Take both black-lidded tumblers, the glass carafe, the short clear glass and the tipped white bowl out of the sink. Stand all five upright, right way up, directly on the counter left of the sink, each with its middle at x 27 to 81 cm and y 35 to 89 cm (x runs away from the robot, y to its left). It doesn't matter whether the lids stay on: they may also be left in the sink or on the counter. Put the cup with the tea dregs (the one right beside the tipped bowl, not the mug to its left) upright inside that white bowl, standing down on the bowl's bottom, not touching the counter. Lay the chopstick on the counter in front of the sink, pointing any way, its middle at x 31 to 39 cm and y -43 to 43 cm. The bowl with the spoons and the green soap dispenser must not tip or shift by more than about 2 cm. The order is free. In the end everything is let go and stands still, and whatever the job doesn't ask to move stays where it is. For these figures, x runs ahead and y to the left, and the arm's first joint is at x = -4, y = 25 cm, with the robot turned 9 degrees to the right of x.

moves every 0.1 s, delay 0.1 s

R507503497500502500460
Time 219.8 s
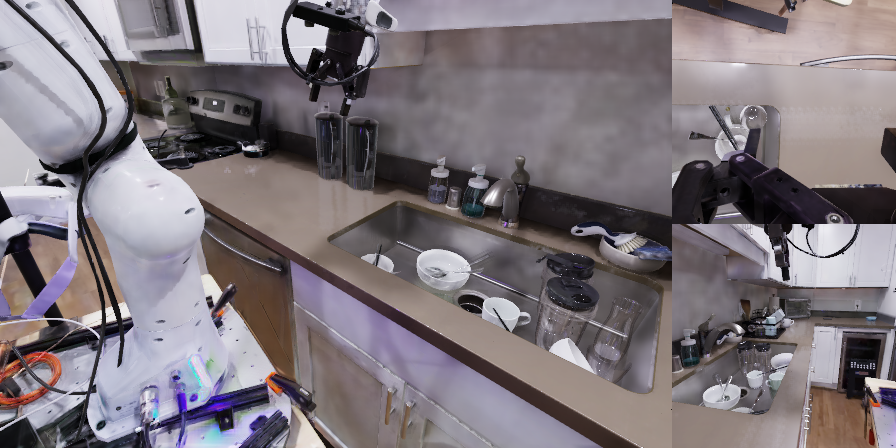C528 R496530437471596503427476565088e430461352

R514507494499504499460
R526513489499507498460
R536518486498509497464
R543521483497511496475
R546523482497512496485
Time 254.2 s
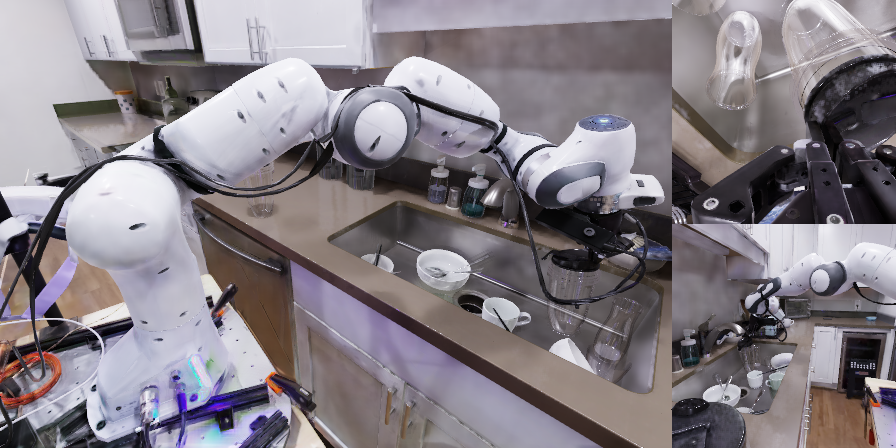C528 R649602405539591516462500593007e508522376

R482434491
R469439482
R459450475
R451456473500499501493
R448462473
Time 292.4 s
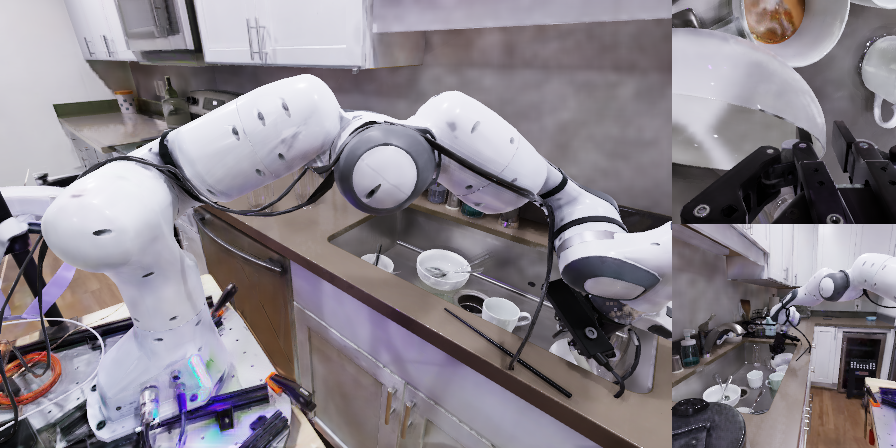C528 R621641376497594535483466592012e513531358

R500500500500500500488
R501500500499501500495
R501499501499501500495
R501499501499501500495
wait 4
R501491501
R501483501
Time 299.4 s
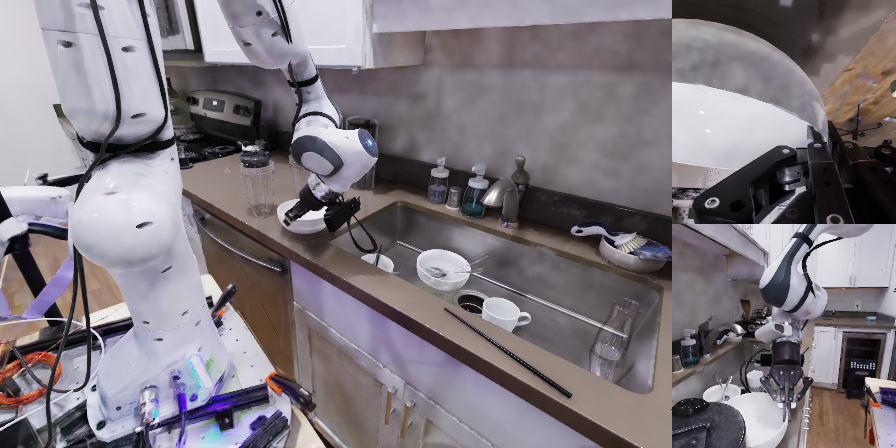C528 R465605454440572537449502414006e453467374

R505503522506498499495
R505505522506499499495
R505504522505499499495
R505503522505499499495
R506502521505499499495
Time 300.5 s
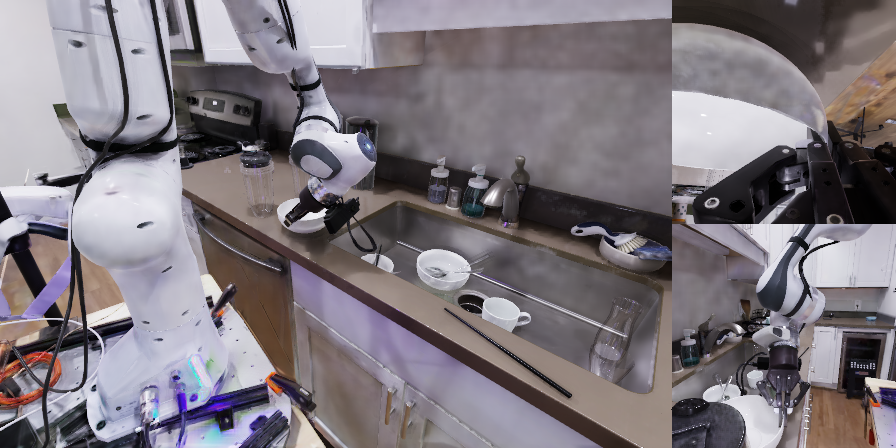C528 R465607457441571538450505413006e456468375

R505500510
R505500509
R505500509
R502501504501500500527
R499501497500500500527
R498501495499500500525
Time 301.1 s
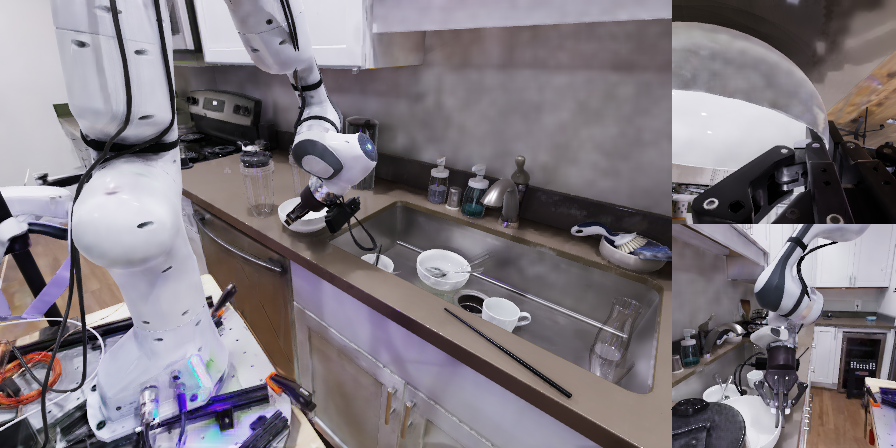C528 R466607458441571539450506413012e457468375

R498499495499500500515
R500490495500500500505
R502481494
R504465493
R506450490
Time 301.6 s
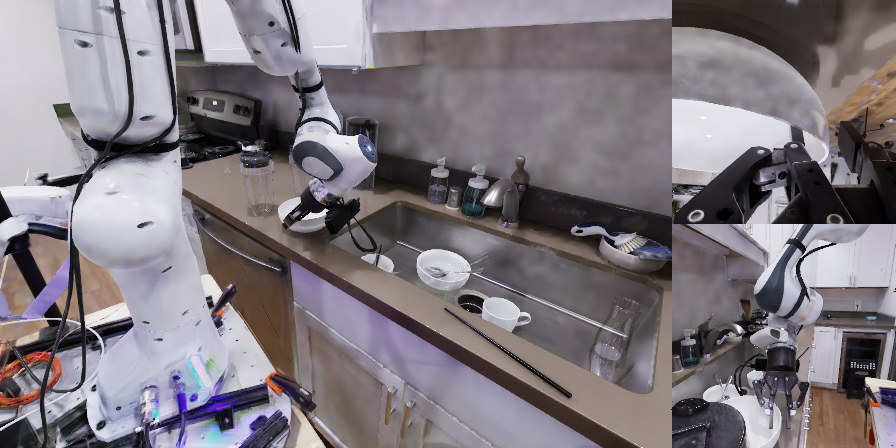C528 R466607458440570539450506413032e457468375

R520443480497501499500
R534442470494503498500
R541458462491504498500
R542474460490505498500
R539488461489505499500
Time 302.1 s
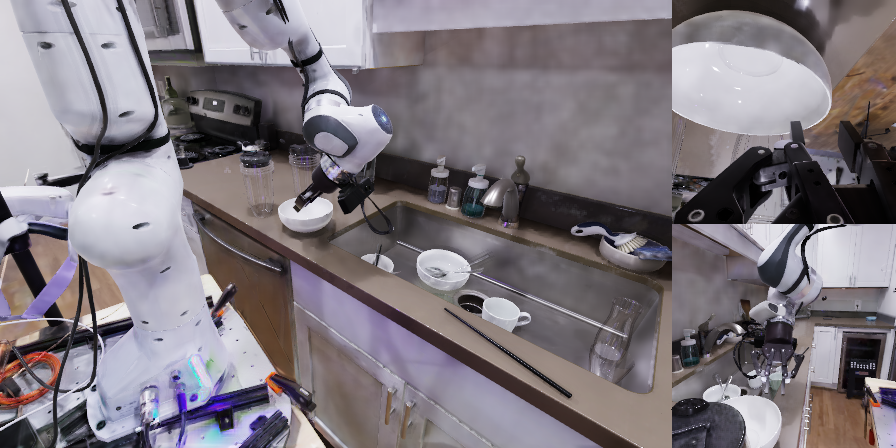C528 R479592454445574540448507415032e448464370

R537496463489505500500
R537498464490505501500
R538498466490505501500
R539499467490505501500
R540499467490505501500
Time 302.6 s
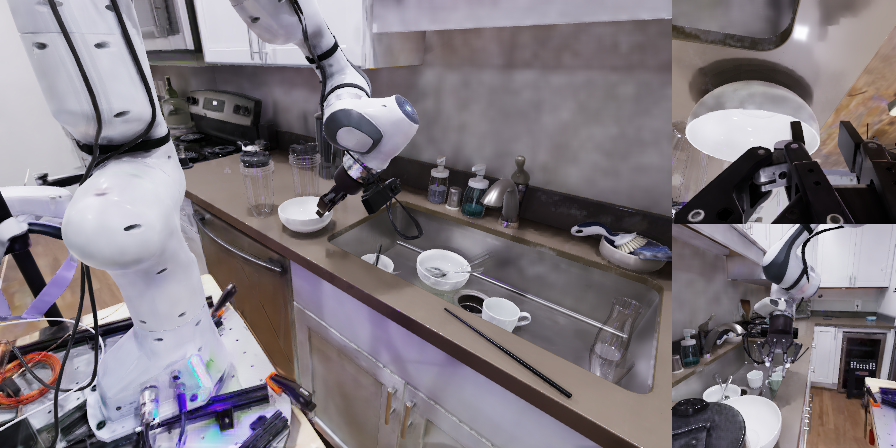C528 R494593443451579537442502419032e450465368

R540500468490505501500
R540500468490506501500
R540500468489506500500
R540500467489506500500
R541500467489506500500
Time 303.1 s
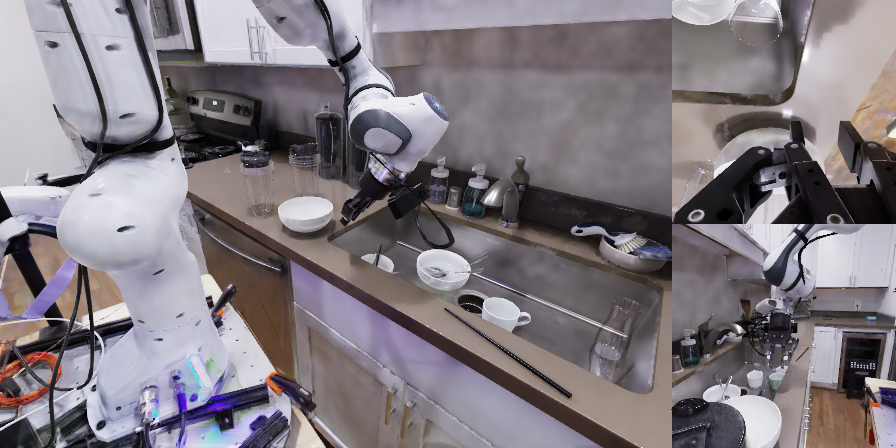C528 R510595434456584533436497423032e456466367

R542501467490506500500
R542501467490506500500
R542502467490506500500
R542502467489506500500
R542502468489506500500
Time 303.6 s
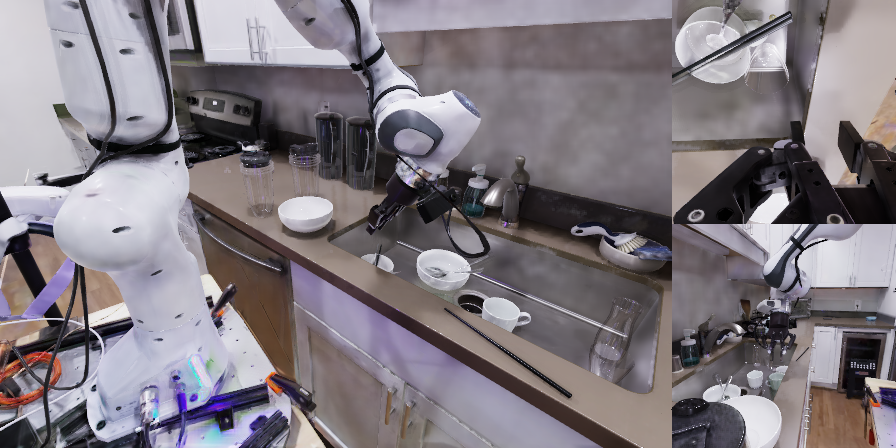C528 R526597425461588529431494428032e464469366

R542502468489506500500
R542503467490506500500
R542504467490507500500
R542505466490507500500
R542505466489507499500
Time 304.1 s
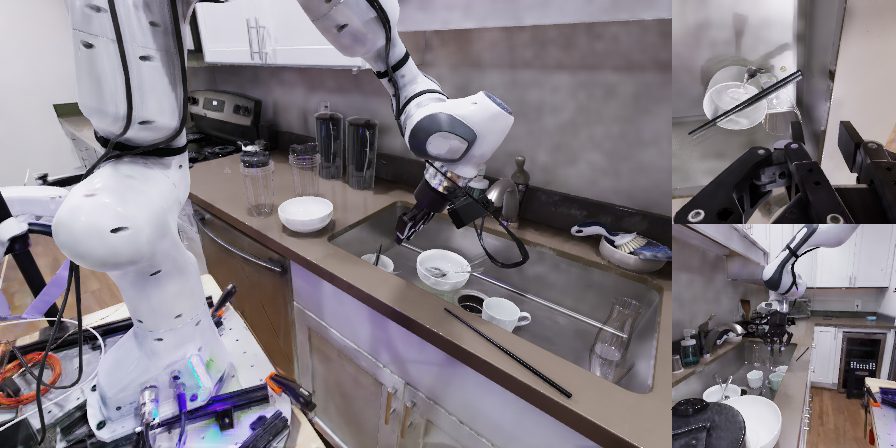C528 R542600417466591524426491433032e472473366

R543506466489507499500
R543507467489507499500
R543508467490507499500
R543509467490507499500
R543510467490507499500
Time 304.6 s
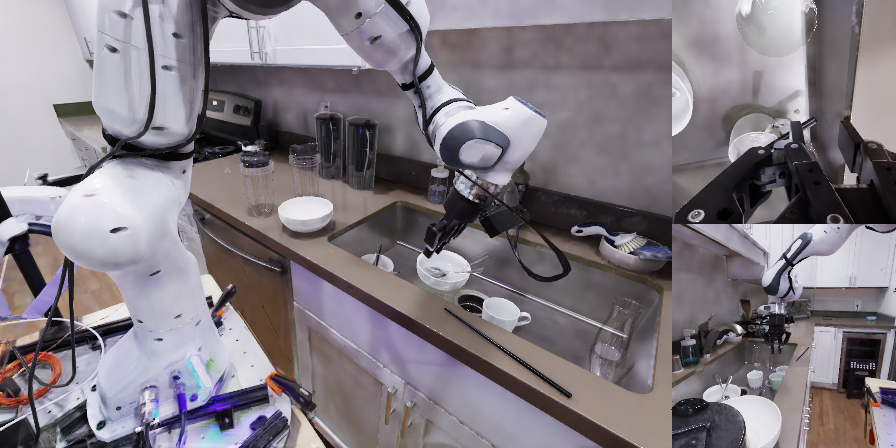C528 R558605408471594519422488439032e480478366

R543510467490507499500
R543511467490507499500
R543511467490507499500
R543512466489507499500
R543513466489507499500
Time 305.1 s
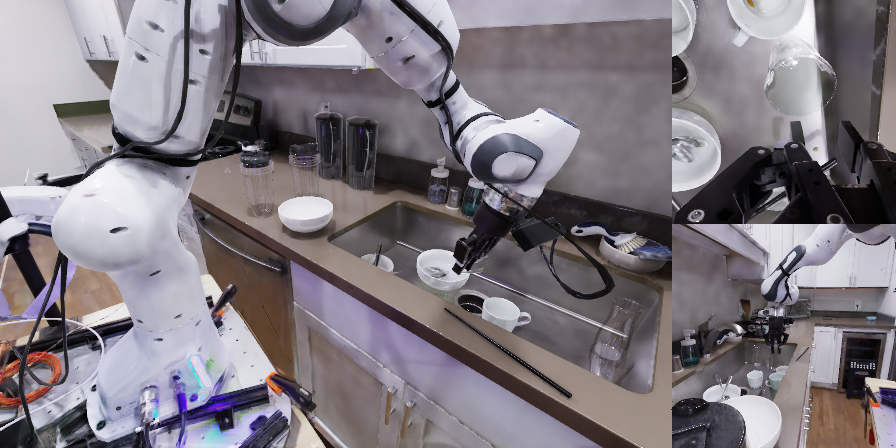C528 R573611400476596513418487445032e489486366

R542513467489507499500
R542514467490507499500
R542514467490508500500
R541514467490508500500
R541514467489507500500
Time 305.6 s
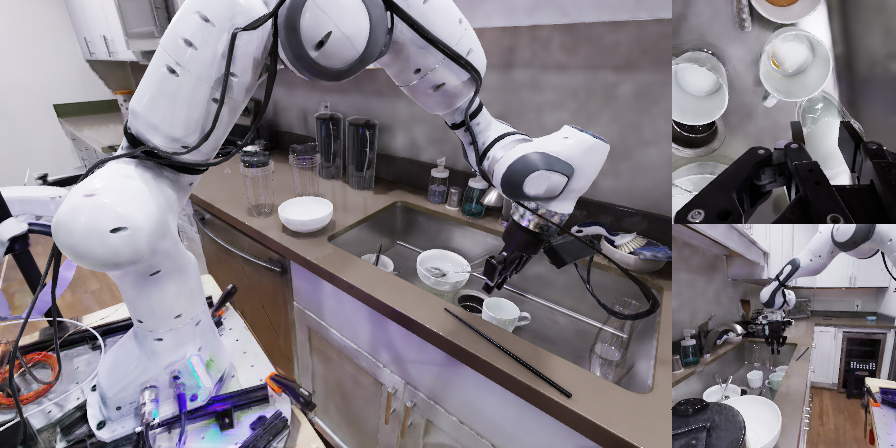C528 R589619391480598508414486451032e498496367

R540514467489507500500
R539513468489507500500
R528507473491506501500
R525505475491506501500
R523503476491506501500
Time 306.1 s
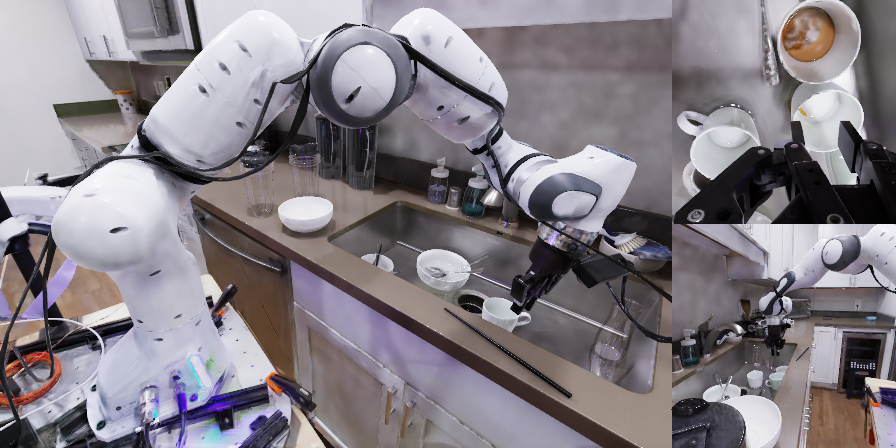C528 R601626385483599502411486456032e505508367

R522501476492506501500
R518499477492505501500
R515498478492505502500
R512497479493505502500
R511496480493505502500
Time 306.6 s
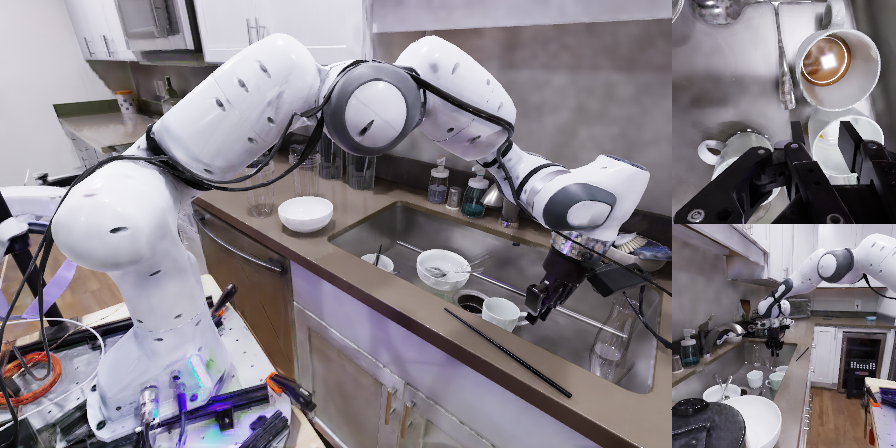C528 R608630382485599500410486459032e508517367

R509495480493504502500
R508494480493504502500
R508494480493504502500
R507493480494504502500
R504492482494504502500
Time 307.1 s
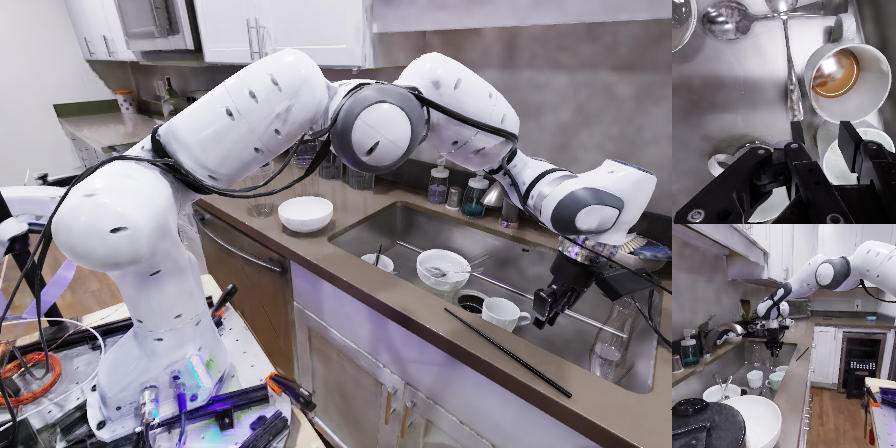C528 R611632380485599498409485460032e510522367

R502491483494504502500
R500490483495504502500
R499489483495504502500
R498489483495504502500
R497489483495504502500
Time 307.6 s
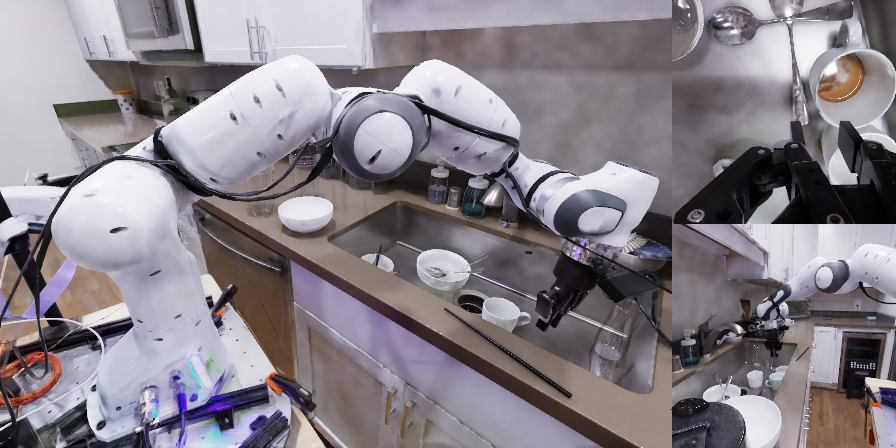C528 R612632379485599497409485461032e510524367

R497490486496503502500
R497492491497502502500
R498495496
R498497499
hold
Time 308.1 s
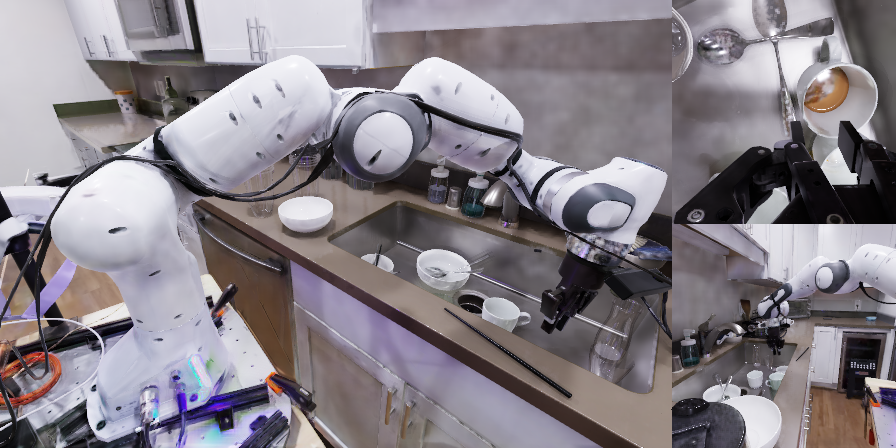C528 R612630375483598493408482465032e510524367

hold
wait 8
R498508500
R498516499
R497530498
R498541497
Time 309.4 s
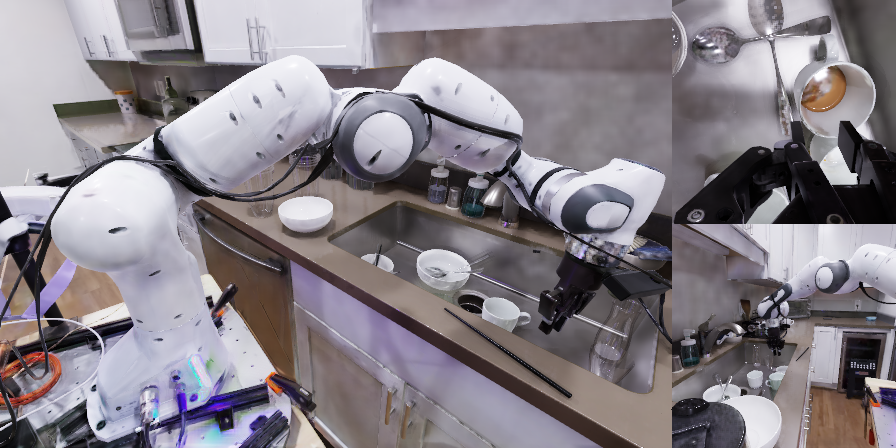C528 R611631375482598493408481465032e510524367

R502537498
R504537498501500497500
R505534498501500496500
R506531498501500496500
R506526498501500497500
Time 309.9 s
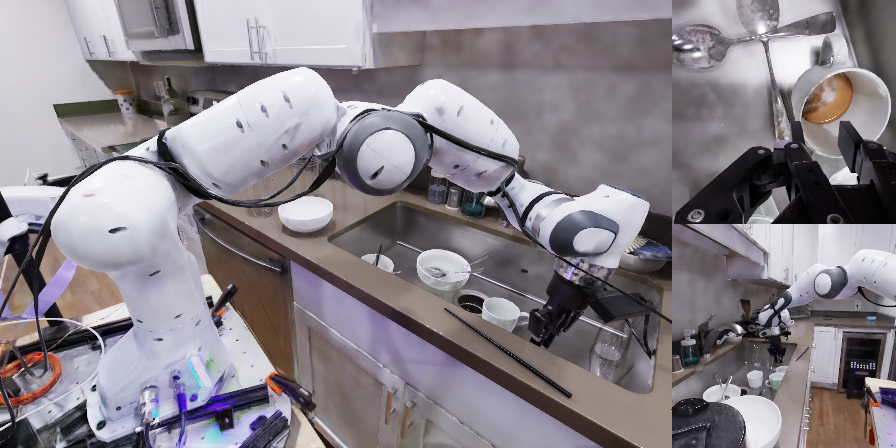C528 R608643375481598493409479465032e511529367

R506523498501500497500
R507520498501500497500
R508518498501500496500
R508517498501500496500
R508516498501500496500
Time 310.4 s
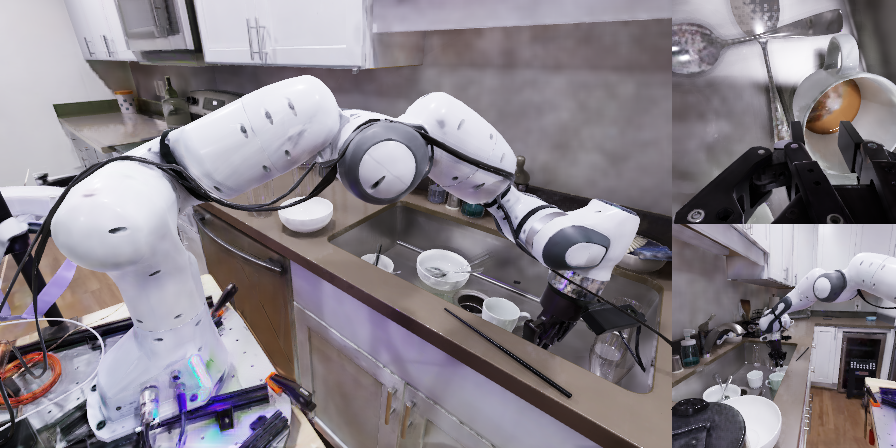C528 R607649374481598492409479464032e512532367

R507516498501500497500
R507516498501500497500
R508514498501500497500
R509511499501500496500
R510508499501500496500
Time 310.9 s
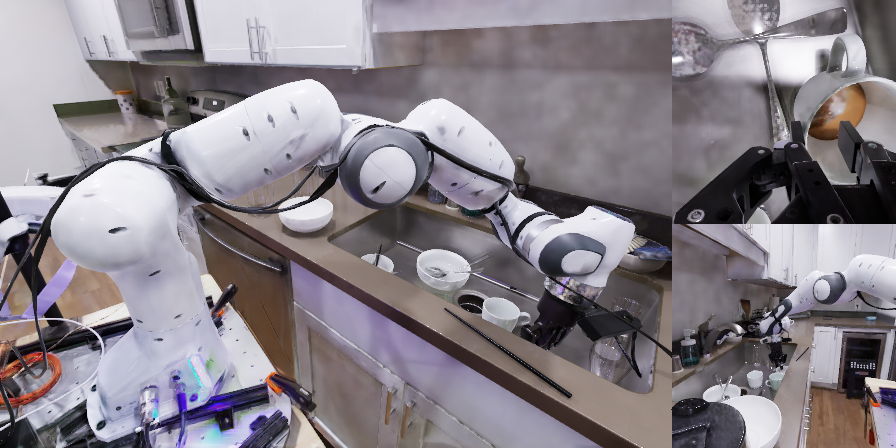C528 R606652374480598492409479464032e512533367

R510507499501500496500
R509506499501500497500
R509506499501500497500
R507506498
R506505498
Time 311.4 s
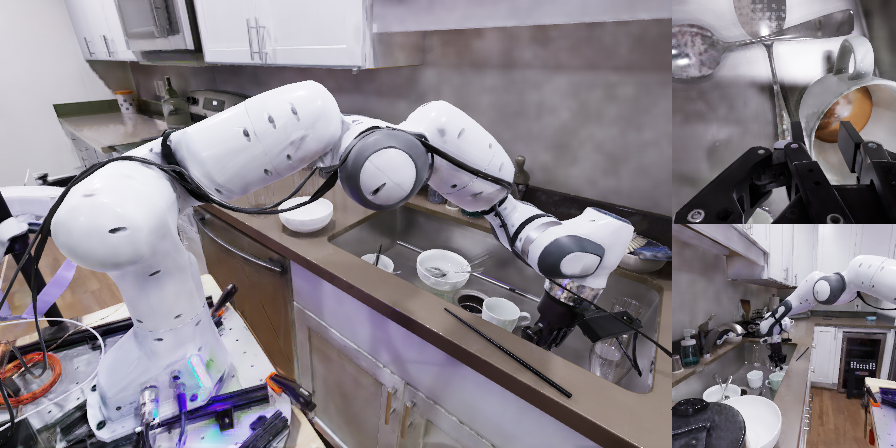C528 R607653374483598493408481464032e512534367

R504503499
R503501500
R503499501
R502499501
hold
